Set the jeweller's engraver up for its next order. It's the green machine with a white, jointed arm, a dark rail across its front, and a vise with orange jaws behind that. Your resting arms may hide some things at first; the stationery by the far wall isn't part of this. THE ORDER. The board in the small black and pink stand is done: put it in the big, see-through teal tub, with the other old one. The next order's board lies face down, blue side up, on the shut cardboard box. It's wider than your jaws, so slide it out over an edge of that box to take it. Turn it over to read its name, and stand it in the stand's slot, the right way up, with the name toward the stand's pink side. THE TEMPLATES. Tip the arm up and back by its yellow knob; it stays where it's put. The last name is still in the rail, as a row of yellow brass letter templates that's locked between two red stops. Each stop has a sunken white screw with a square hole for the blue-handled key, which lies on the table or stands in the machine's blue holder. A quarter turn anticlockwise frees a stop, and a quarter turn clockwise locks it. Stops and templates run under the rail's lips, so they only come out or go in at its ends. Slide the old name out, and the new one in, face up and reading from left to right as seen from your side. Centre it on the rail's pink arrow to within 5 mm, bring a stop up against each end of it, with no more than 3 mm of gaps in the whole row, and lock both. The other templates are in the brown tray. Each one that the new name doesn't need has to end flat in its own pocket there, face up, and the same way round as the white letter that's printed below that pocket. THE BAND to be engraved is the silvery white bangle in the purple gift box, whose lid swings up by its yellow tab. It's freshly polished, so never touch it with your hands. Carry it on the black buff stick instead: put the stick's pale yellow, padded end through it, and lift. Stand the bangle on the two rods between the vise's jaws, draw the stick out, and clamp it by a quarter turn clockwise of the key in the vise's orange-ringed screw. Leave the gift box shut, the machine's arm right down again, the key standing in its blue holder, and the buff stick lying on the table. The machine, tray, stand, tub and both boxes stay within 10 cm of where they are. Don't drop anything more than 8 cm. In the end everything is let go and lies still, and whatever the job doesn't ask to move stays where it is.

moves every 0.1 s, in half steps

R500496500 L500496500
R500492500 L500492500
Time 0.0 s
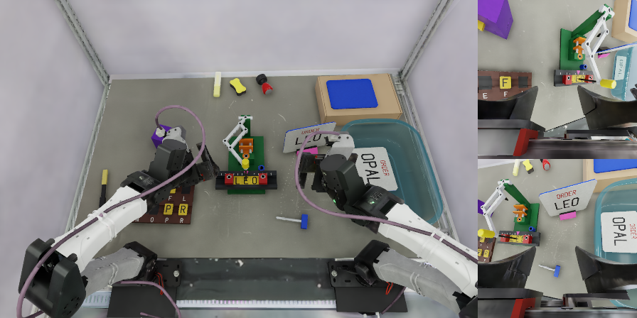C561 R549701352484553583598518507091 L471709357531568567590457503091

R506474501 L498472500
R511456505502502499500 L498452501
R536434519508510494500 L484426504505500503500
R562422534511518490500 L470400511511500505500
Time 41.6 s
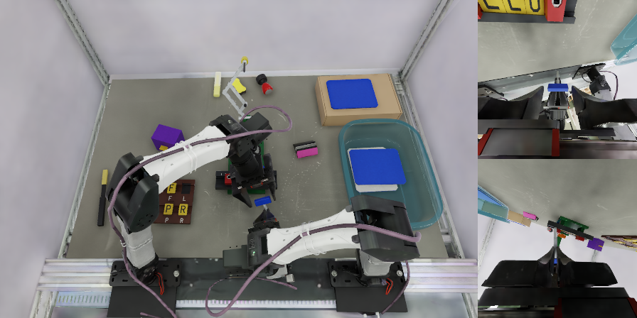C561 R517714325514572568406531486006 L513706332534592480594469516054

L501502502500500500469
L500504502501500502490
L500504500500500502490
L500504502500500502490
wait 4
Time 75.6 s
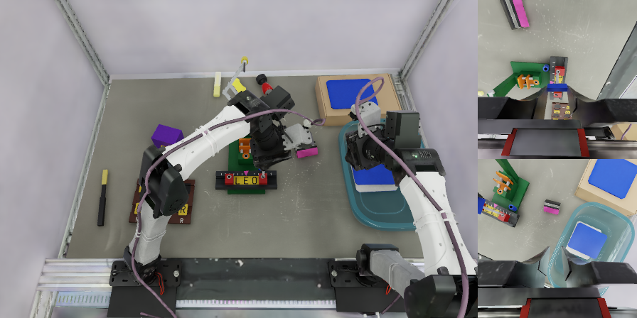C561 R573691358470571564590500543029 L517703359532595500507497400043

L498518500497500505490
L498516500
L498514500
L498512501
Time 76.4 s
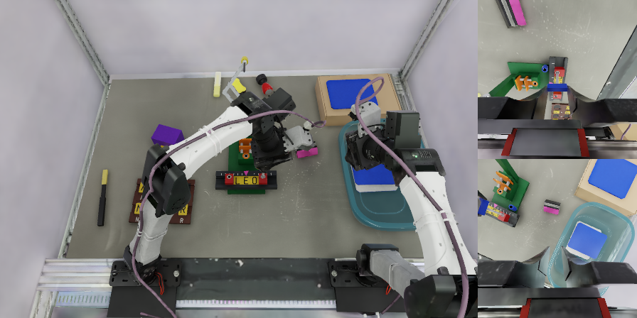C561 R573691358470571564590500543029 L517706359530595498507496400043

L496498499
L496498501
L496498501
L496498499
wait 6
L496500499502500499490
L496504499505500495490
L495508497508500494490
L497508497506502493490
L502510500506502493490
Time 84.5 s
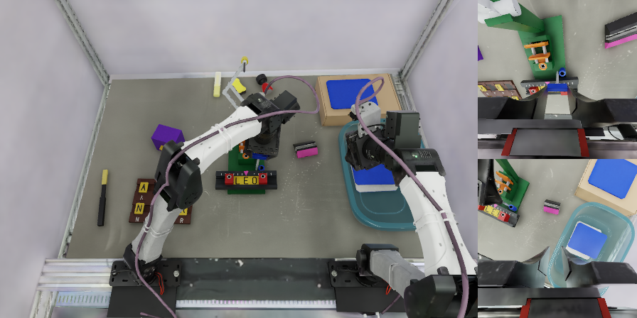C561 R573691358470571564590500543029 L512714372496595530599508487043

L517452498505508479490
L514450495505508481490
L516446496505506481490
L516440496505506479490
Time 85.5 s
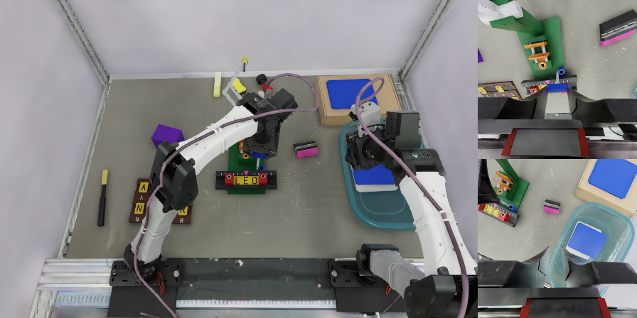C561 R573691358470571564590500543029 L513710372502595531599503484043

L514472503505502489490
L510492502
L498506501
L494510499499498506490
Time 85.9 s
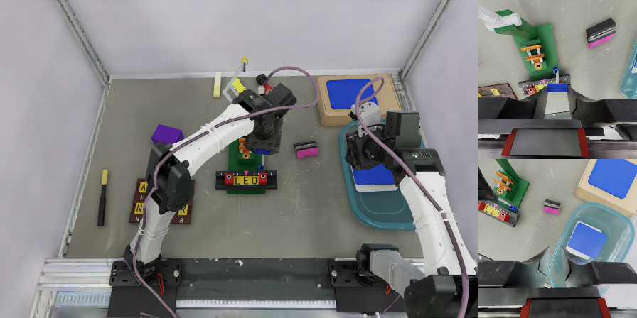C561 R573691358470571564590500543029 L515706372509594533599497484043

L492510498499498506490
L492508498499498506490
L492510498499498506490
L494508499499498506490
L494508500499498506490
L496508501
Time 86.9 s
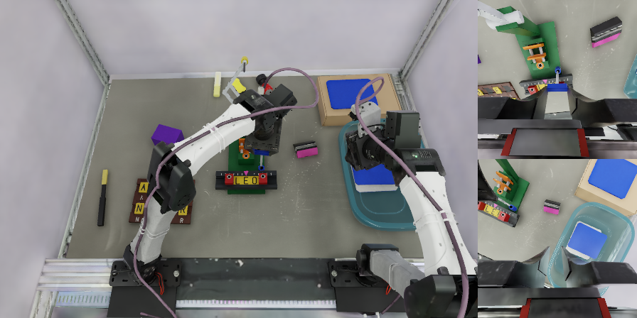C561 R573691358470571564590500543029 L514708372506595532599499485044

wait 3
L502500499
L505500497
L504500499
hold
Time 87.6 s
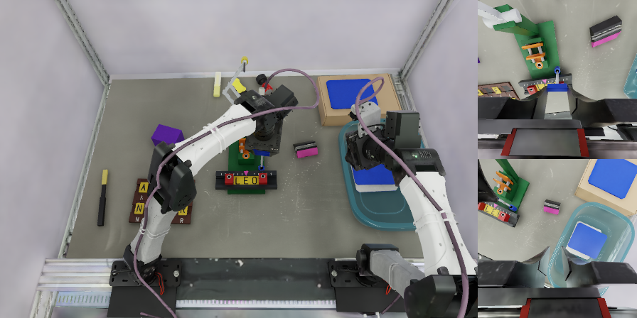C561 R573691358470571564590500543029 L515708372506595532599499484044

hold
hold
hold
hold
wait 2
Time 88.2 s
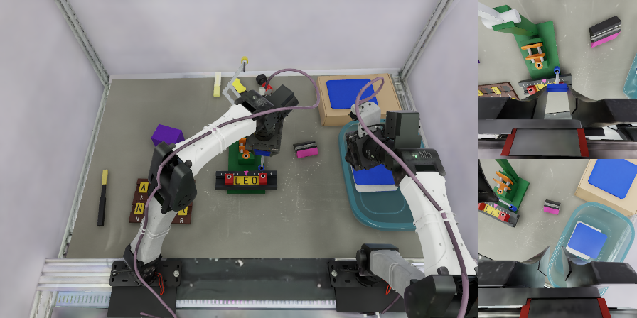C561 R573691358470571564590500543029 L515708372506595532599499484044

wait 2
L500500500
L498502500
L498504500
L500508500
L500512500500500502490
L500514500
L500518500497500503490
L500522500
L500524500497500503490
L500520500497500503490
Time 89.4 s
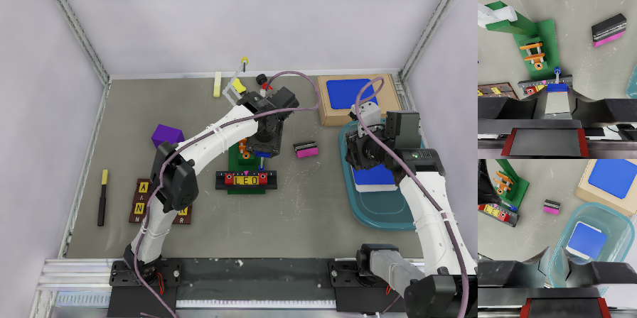C561 R573691358470571564590500543029 L515710372504595531599501484044

L500516500
L498516500
L500510500
L500508500
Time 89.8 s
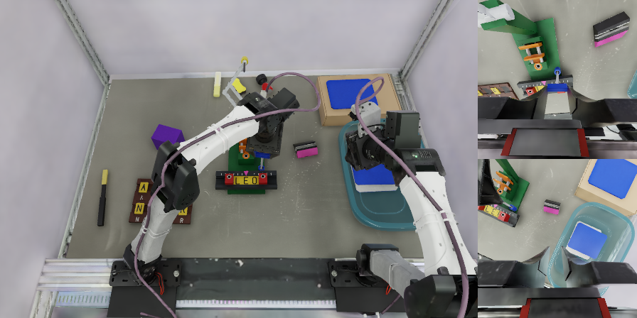C561 R573691358470571564590500543029 L515711372504595530599501484044

L498508500
L500508500
L498508500
L499508498
L499506498
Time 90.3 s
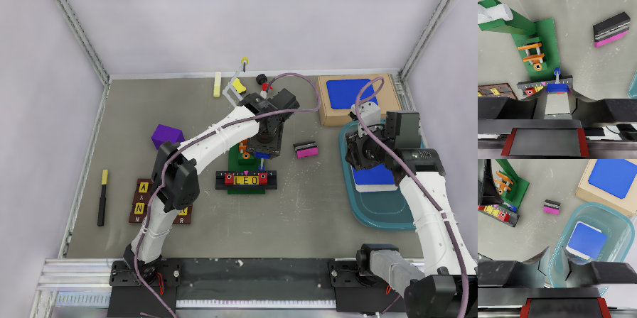C561 R573691358470571564590500543029 L515712372504595530599501484044

hold
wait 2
L498502500
L498504500
L498510500
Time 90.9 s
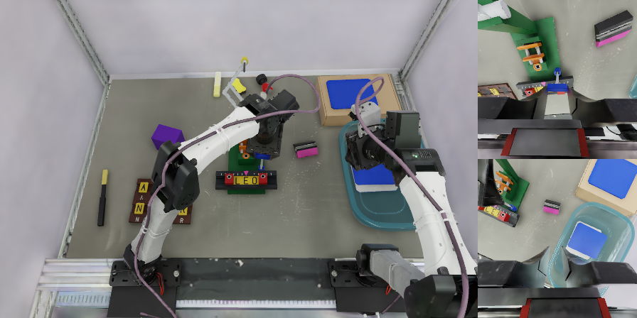C561 R573691358470571564590500543029 L515713372503595530599502484044

L500512500
L500510500
L500504500
hold
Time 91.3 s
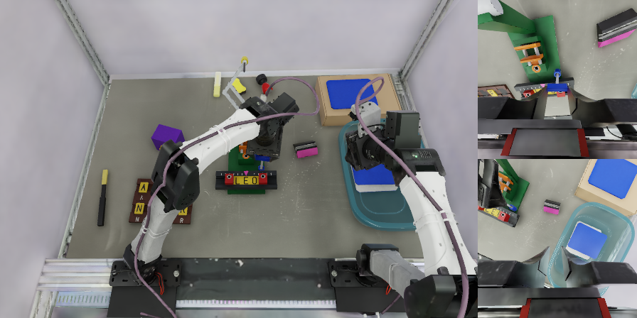C561 R573691358470571564590500543029 L515716372503595530599502485044

L500494500
L500494500
L498494500
L500494500500502500530
L500496500500502500530
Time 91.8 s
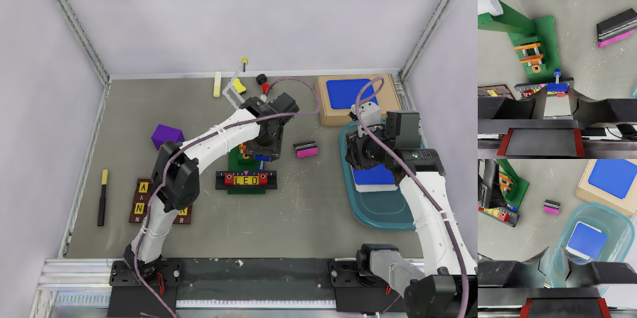C561 R573691358470571564590500543029 L515716372503595530599502485058

L498494500500502500525
L500494500
L500494500
L500494500
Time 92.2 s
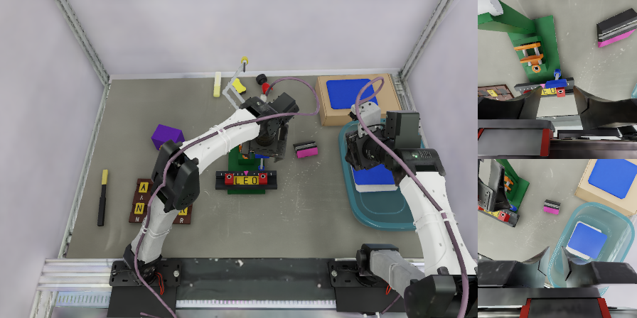C561 R573691358470571564590500543029 L515716372503595530599502485072

L500496500
L500492500
L498488500
L499466496
L498444493
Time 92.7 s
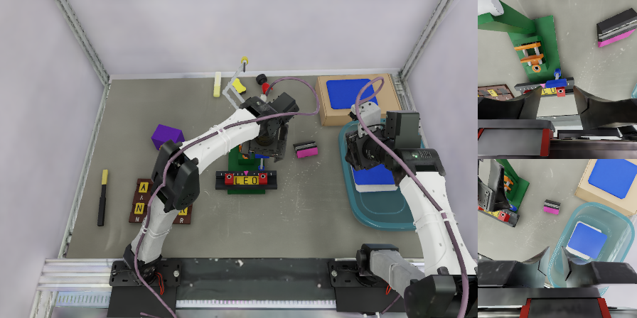C561 R573691358470571564590500543029 L515714371503595530599502484072

L493416488
L484404482498500500500
L462418472493498502492
L447434466488498505492
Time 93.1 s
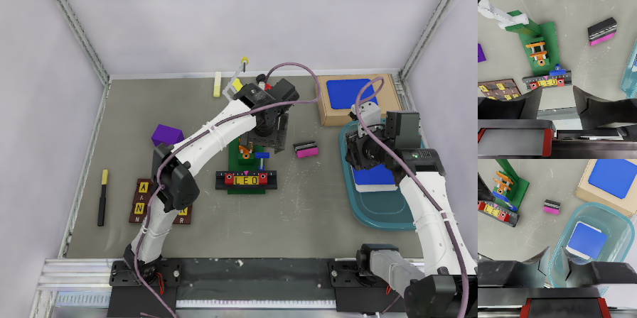C561 R573691358470571564590500543029 L514701371505595531599500485068

L422476458482494508488
L411494453479494503493
L399524452473490501489
L404542457472486495493
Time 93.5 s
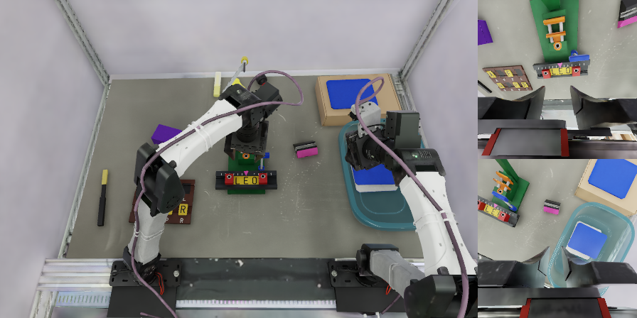C561 R573691358470571564590500543029 L499703363497598520599505489055

L431566470471486491490
L453588476468486490494
L479580486472488487494
L492568490477490486500
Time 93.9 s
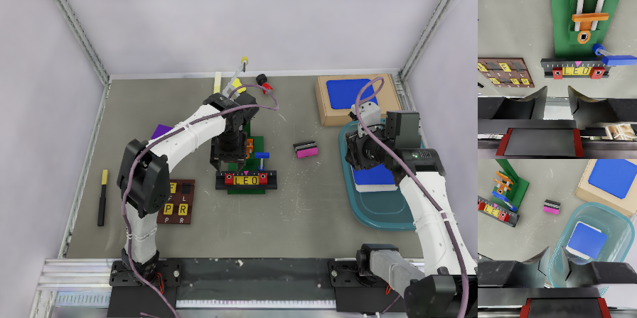C561 R573691358470571564590500543029 L489714360497600505600503497047

L504544493485494488500
L508530494488498491500
L508520494491500494500
L505518495493500496500
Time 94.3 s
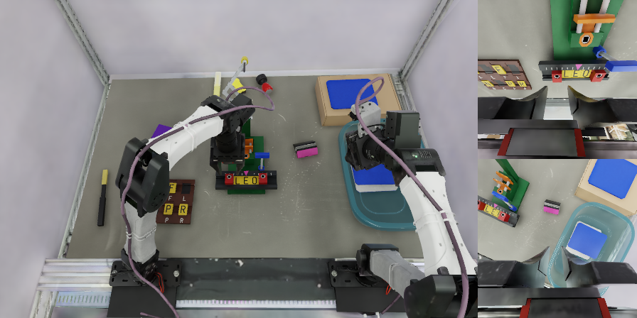C561 R573691358470571564590500543029 L489717360500600503600500498046

L502518492492500498500
L500518492492500500500
L498516491492500500500
L498514493492500500500
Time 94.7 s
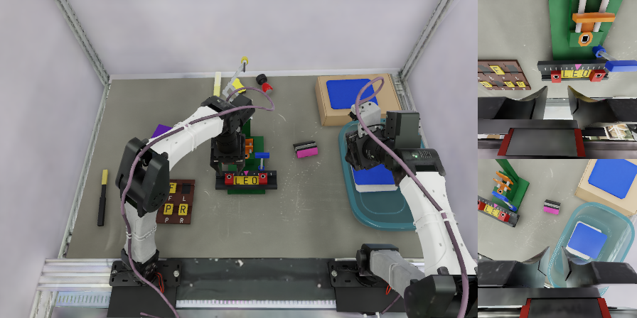C561 R573691358470571564590500543029 L489717360501600502600499498046

L497514495494498500500
L499512498
L499508498
hold
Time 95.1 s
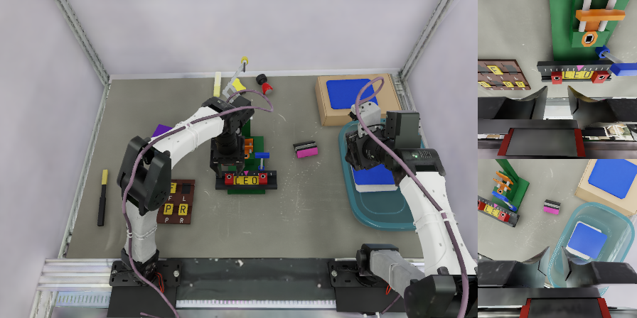C561 R573691358470571564590500543029 L489719359501600499600499499046

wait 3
L500500500
L500504500
L498514500
L498524500
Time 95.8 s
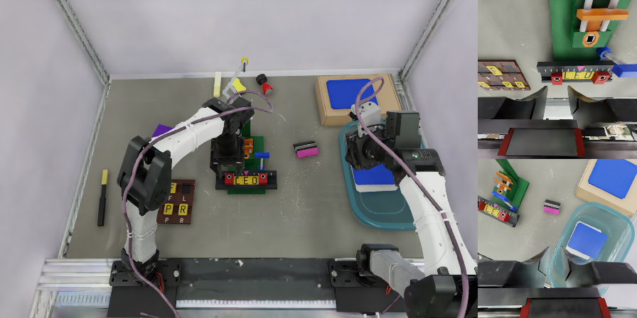C561 R573691358470570564590500543029 L489721359501600499600499499046

L498530501
L501530504
L500526506
L496522507
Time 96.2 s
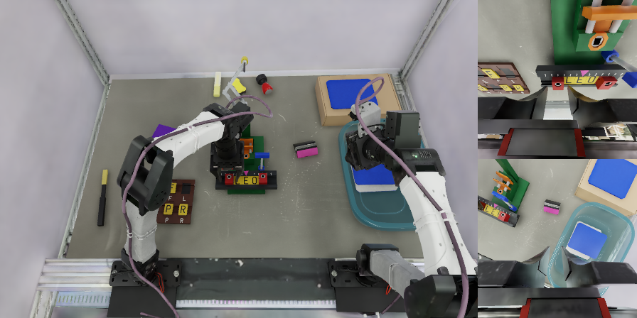C561 R573691358469570564590500543029 L488725358501600499600499499046

L490514508502500500495
L483508508501500502495
L480502507501500502494
L477502502
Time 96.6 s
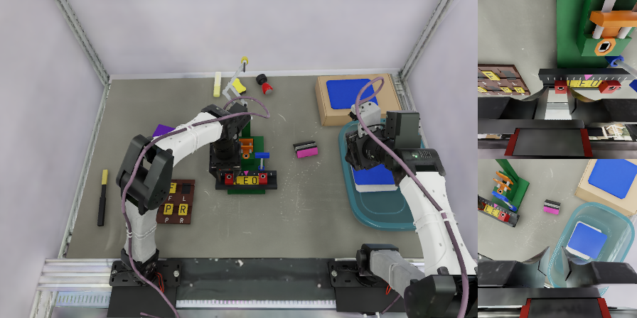C561 R573691358469570564590500543029 L486727359500600499600500500040

L475500502501502504495
L473496501
L474490504505504503494
L470490503505504503500
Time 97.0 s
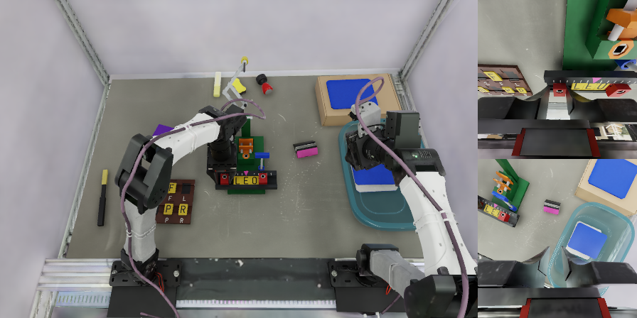C561 R573691358469570564590500543029 L484728358499600497600501500035

L470486505505504503495
L466486504505502505500
L468486504507502506500
L472486503507502506500
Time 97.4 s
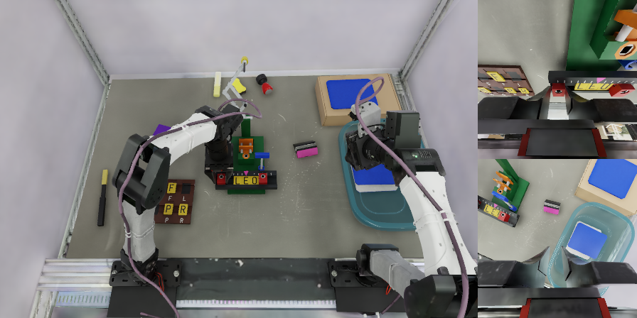C561 R573691358469570564590500543029 L482728358500600497600500501032

L476486504507504506500
L478486505507504506500
L480486505507504506500
L481486503507502506500
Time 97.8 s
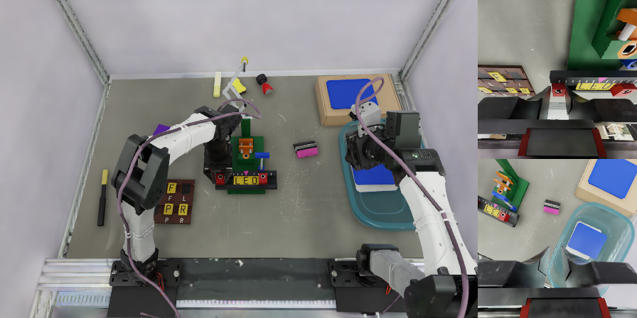C561 R573691358469570564590500543029 L481728358500600497600500500032

L483486504507502506500
L483486504507502506500
L484486504505502505500
L491486504
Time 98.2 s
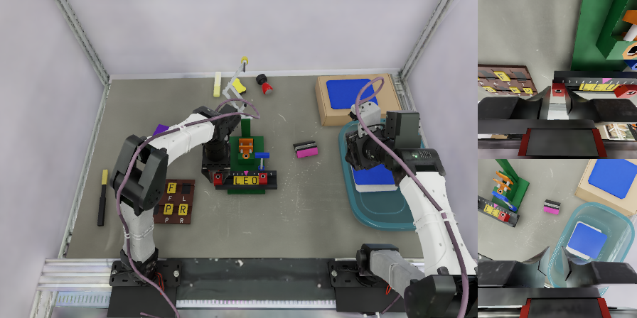C561 R573691358469570564590500543029 L479728359497600499600503499031

L496488501
L502490499
L504492499
L506494500
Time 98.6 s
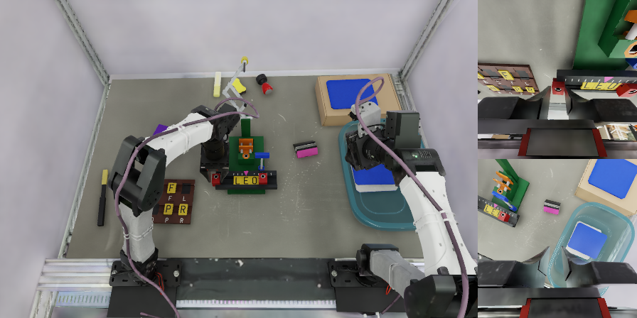C561 R573691358469570564590500543029 L478727359496600499600504499031

L506498500
L508498500
L508498502
L508498502
L508498502
L508498502
L505498503
L503498503
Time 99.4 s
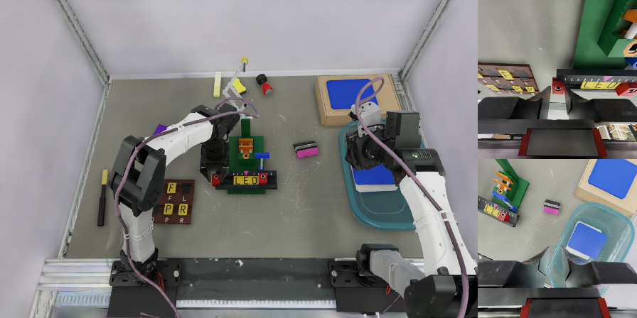C561 R573691358469570564590500543029 L478727359496600499600504499031

hold
hold
hold
L500502500500498500483
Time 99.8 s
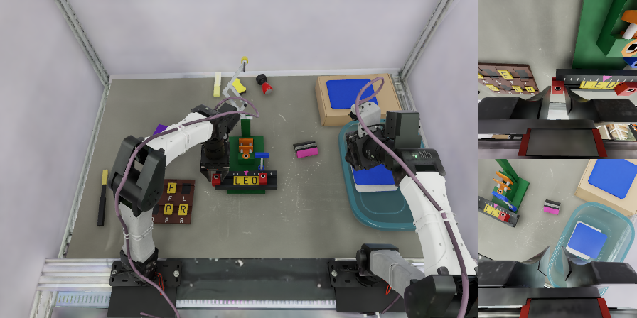C561 R573691358469570564590500543029 L478726359497600499600503499029

L500502500500500500483
L500502502500500500487
L500502500500500500490
L500502502500500500490
L502502500500500500490
L498502501501500502490
L494502500
L479502501500500508490
L467502500501500513490
L451502500501500513490
